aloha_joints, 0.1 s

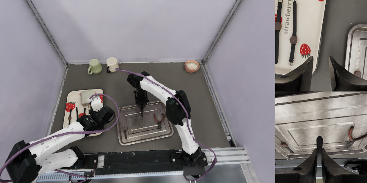R joints 37 128 112 -78 1 36, 296 -47 85, -6 -4 -100, 4 -100 4, 9. L joints -46 64 38 -35 -38 -52, 227 194 104, 70 17 -69, 27 -96 3, 31. Camera -105 -2 918, 53 -2 -85, -2 -100 1
[-0.805, 1.119, 0.667, -0.618, -0.672, -0.899, 0.37, 0.654, 2.233, 1.961, -1.353, 0.014, 0.629, 0.11]

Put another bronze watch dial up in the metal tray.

[-0.410, 0.934, 0.502, -0.420, -0.358, -0.387, 0.37, 0.800, 2.111, 1.780, -1.222, 0.017, 0.728, 0.00]
